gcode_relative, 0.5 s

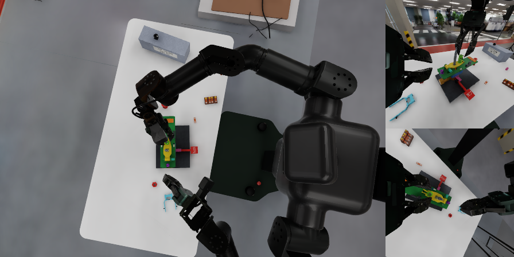R 489 29 166, -32 39 -86, 77 63 0, 27. L 449 183 168, 66 -39 -65, -63 18 -75, 17. Camera 368 57 1193, 2 -11 -99, -98 -22 1

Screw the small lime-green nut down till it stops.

T1 G91 G1 X1.5 Y-0.3 Z-0.1 A-0.2 B0.1 C0.1 S23.3
T2 G91 G1 X0.0 Y0.0 Z0.0 A0.0 B0.0 C0.0 S17.0
